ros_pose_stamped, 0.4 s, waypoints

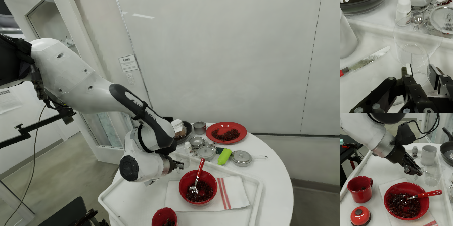R 594 -31 95, 67 27 -69, 38 -92 1, 26. Camera 300 -468 594, 55 73 -39, 71 -66 -24
pose: {position: {x: 0.5937, y: -0.0310, z: 0.0953}, orientation: {x: -0.902, y: -0.182, z: -0.385, w: 0.073}}
gripper: {position: 0.0258}

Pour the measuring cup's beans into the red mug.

pose: {position: {x: 0.5863, y: -0.0353, z: 0.0801}, orientation: {x: -0.908, y: -0.171, z: -0.375, w: 0.070}}
gripper: {position: 0.0007}
